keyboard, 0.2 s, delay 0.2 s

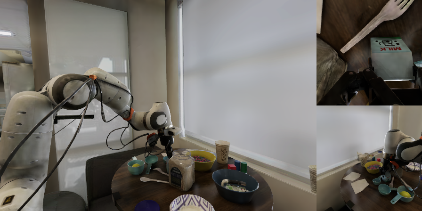R 67 379 832, 17 98 2, -11 0 99, 50. Camera 425, 0 7 100, 100 2 0

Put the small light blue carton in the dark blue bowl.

> r2 x40
